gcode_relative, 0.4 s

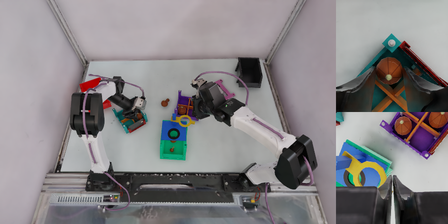R 280 -79 173, 54 42 -73, 42 -88 -19, 1. L 339 197 43, -13 -67 -73, -98 20 -1, 38. Camera -174 13 968, 50 3 -87, 1 -100 -3

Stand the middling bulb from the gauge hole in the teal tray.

T1 G91 G1 X0.0 Y0.0 Z0.0 A0.0 B0.0 C0.0 S1.8
T2 G91 G1 X-0.8 Y0.1 Z-0.3 A0.0 B0.0 C0.0 S0.0
